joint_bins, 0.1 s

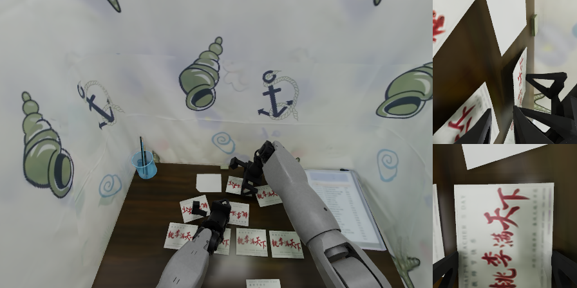R joints -27 -5 19 60 52 -26 84, 622 -54 21, -10 37 -92, 96 -22 -19, 89. L joints -6 15 -29 -95 101 -9 -22, 532 28 36, 81 -30 -50, 47 -18 87, 21. Torso joints -231. Base. Camera 160 60 808, 66 0 -75, 1 -100 0

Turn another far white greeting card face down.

128 128 128 129 128 128 128 234 128 128 128 128 128 128 128 61 128 128 128 128
